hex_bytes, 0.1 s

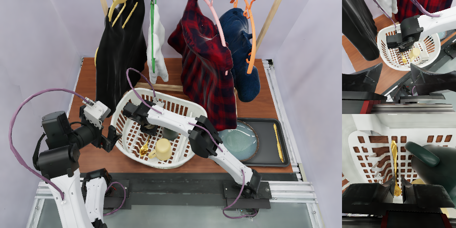R -83 927 411, 13 94 32, 95 -3 -32, 19. L -206 660 308, 51 47 72, 81 0 -58, 86. Camera 965, 1 88 48, 100 -1 0

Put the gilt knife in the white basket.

84F7FE7058A387884AC84800800800800800800000
